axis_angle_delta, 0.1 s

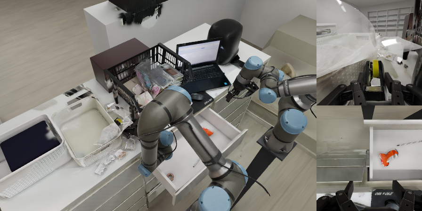R 345 -301 542, 14 0 -99, 0 100 0, 84. L 643 316 495, 91 33 -25, 33 -94 -4, 50. Camera -67 642 1538, 50 -42 -76, -65 -76 0

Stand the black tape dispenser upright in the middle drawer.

right position: 0.0 0.0 0.0; rotation: -0.98 0.03 0.18 0.1; gripper: 8.4
left position: -0.1 -0.1 0.3; rotation: 0.31 -0.93 -0.22 0.3; gripper: 1.1
